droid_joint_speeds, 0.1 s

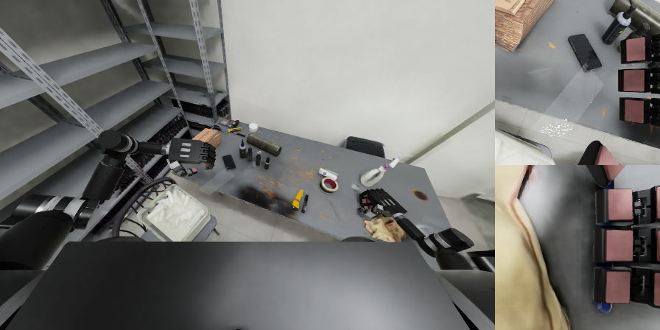R joints 92 -45 -79 -47 -38 -43 73, 442 -741 5, 40 79 -46, 66 -60 -46, 10, tips -20 94 158, -32 100 131, -34 119 106, -36 139 83. L joints 31 60 122 76 61 74 77, 548 237 271, -59 -42 -69, -72 66 21, 52, tips -23 -98 157, -27 -151 165, -32 -172 141, -32 -191 113. Torso joints 10. Base. Camera 113 -3 867, 61 -1 -79, 0 -100 1

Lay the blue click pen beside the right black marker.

[0.02, 0.01, -0.09, -0.01, -0.02, -0.20, -0.01, 0.92, 0.000, 0.000, 0.000, 0.000, 0.000, 0.000, 0.000, 0.000, 0.000, 0.010, 0.002, 0.001, 0.00, 0.00, 0.00, 0.00, 0.00, 0.00, 0.00, 0.58, 0.000, 0.000, 0.000, 0.000, 0.000, 0.000, 0.000, 0.000, 0.000, 0.000, 0.000, 0.000, 0.000, 0.000, 0.000, 0.00]
